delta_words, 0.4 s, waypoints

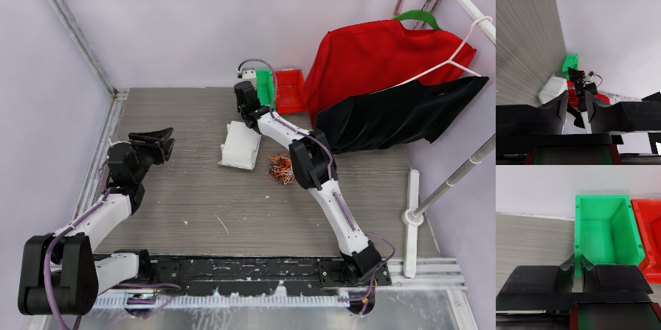R -18 794 739, -9 40 91, 99 -1 10, 10. L -248 671 485, 16 24 96, 4 -97 24, 36. Camera 854, -1 87 49, 100 1 0

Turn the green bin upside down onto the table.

R left 11 up 87 near 16 tipaway 4 cw 1 tipleft 6 close 10 L right 28 up 6 tipaway 2 ccw 4 open 1
